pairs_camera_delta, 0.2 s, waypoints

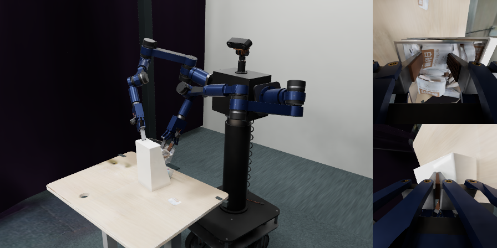R -226 71 1724, 25 92 -30, -29 36 88, 0. L -112 134 1742, -44 90 -6, -63 -35 -69, 43. Base. Camera 923, 0 -94 -34

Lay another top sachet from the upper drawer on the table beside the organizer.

L: position x=+1 y=+0 z=+1 rotation rx=-0.2 ry=+0.1 rz=+0.2 grip=-8 | base forward=+0 left=+0 turn_left=+0.0
